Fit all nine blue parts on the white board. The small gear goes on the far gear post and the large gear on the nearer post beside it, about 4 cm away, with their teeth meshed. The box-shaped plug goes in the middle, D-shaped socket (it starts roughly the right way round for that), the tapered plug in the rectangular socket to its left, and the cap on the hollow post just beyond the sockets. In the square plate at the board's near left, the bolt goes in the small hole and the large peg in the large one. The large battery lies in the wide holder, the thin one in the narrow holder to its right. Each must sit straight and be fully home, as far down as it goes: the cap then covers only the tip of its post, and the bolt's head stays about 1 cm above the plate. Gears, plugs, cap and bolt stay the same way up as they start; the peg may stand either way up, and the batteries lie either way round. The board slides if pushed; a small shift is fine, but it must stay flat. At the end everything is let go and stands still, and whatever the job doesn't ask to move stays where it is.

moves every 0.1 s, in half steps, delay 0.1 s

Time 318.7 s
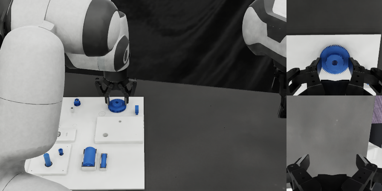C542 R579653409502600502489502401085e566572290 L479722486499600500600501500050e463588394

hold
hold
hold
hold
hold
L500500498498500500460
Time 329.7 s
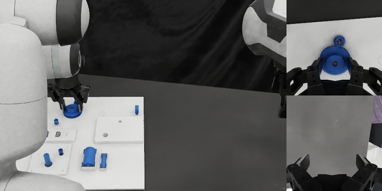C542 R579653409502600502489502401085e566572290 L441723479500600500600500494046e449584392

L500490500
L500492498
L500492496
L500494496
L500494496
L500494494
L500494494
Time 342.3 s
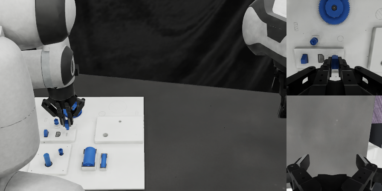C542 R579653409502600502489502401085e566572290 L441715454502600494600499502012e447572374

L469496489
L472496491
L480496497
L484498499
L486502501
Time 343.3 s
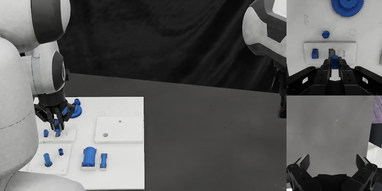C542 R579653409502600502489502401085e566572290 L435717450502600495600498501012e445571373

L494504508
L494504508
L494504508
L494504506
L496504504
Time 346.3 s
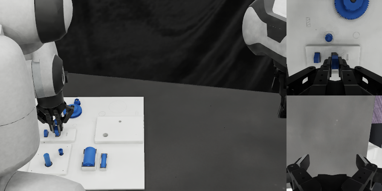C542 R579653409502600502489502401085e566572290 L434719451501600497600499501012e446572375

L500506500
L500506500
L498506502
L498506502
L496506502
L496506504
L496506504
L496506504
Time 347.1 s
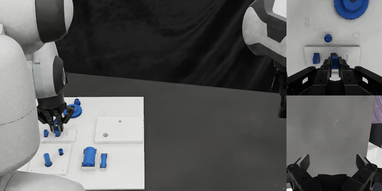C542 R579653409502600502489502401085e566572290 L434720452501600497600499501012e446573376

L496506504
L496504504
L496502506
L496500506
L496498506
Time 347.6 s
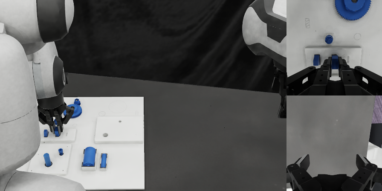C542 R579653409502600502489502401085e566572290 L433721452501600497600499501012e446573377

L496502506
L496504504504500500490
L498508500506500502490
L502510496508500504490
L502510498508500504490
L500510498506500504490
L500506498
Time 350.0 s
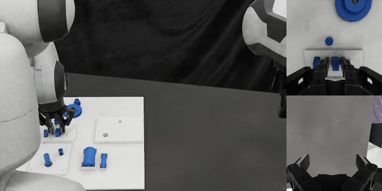C542 R579653409502600502489502401085e566572290 L433723452500600501600500501024e446574378

L502496496
L502496498
L502494500
L500494500
L500496500
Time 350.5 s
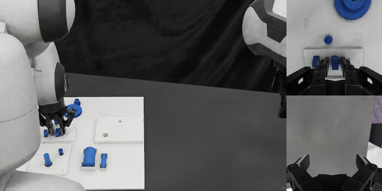C542 R579653409502600502489502401085e566572290 L433723452500600501600500500024e446573378

L500482500
L500468498
L500442498
L500420494
L498390492
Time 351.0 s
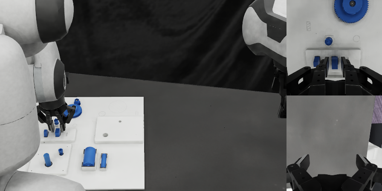C542 R579653409502600502489502401085e566572290 L434719453499600502600501500024e446572374

L500366490
L499348488496498498540
L499338488496498496540
L502336490496500496540
L502336492496500498540
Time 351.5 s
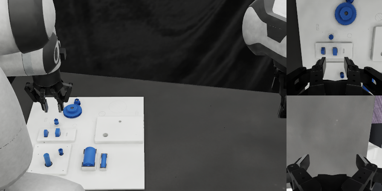C542 R579653409502600502489502401085e566572290 L434696453499600502600501501039e443566357

L528376501496500498540
L552416507494500500534
L569452511494500500526
L571484513492500500518
L561498513492500500509
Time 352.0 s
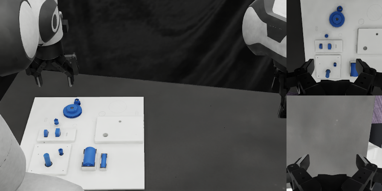C542 R579653409502600502489502401085e566572290 L440676454500600503600500501080e441564343

L547504512492500500500
L537506512492500500500
L529506513492500498500
L525504515492500498500
L523504515494500498500
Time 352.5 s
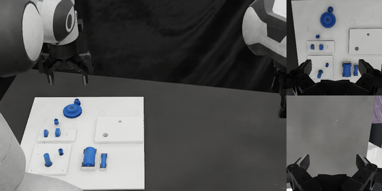C542 R579653409502600502489502401085e566572290 L449676454499600503600501500085e442564344

L525502513494498498500
L527504513494498498500
L527504513494500498500
L521502513494500498500
L515502511494500498500
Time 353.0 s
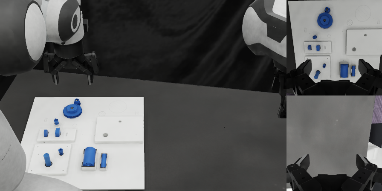C542 R579653409502600502489502401085e566572290 L452677455499600502600501500085e443564345

L509502512494498496500
L506502510494498496500
L506502510494498496500
L506502510494498496500
L504502508494500498500
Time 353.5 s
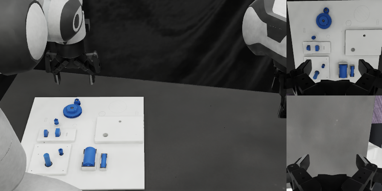C542 R579653409502600502489502401085e566572290 L453677455499600502600501501085e443564346

L502502506
L502500504
hold
hold
hold
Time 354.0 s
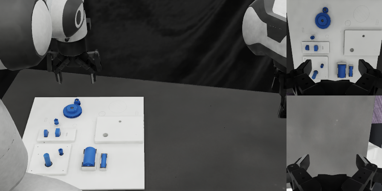C542 R579653409502600502489502401085e566572290 L453677457500600499600500501085e444564349

L498498496
L498498496
L498498496
L498498496
L498498496
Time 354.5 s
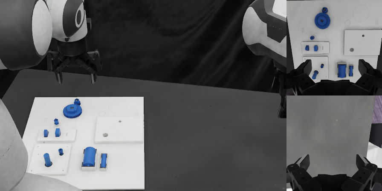C542 R579653409502600502489502401085e566572290 L453677457500600499600500500085e444564349

L498498496
hold
L500498496
L502498496
L502500496
L500500496
L500502496
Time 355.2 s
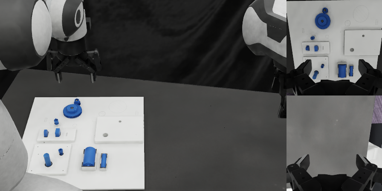C542 R579653409502600502489502401085e566572290 L453677457500600500600500500085e444564349

L500502496
hold
hold
hold
hold
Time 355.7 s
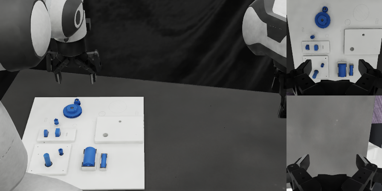C542 R579653409502600502489502401085e566572290 L453677456500600499600500500085e444564348

hold
hold
hold
hold
hold
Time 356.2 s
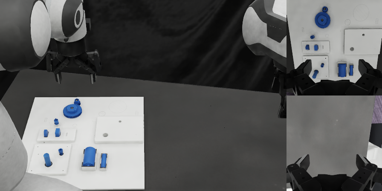C542 R579653409502600502489502401085e566572290 L453677456500600499600500500085e444564348

hold
hold
hold
hold
hold
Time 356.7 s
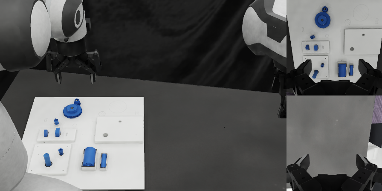C542 R579653409502600502489502401085e566572290 L453677456500600499600500500085e444564348

done
